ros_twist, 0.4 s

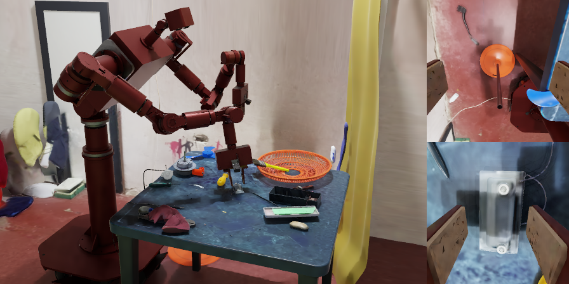R 469 -32 32, 20 -8 -98, -87 -48 -14, 42. L 343 419 180, 2 -1 -100, 4 -100 1, 74. Camera 960 -1679 830, -32 88 -34, 94 34 0

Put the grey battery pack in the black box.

right_twist: {linear: {x: -0.002, y: -0.003, z: -0.002}, angular: {x: -0.02, y: 0.00, z: -0.06}}
right_gripper: {position: 0.042}
left_twist: {linear: {x: 0.000, y: 0.000, z: 0.000}, angular: {x: 0.00, y: 0.00, z: 0.00}}
left_gripper: {position: 0.074}
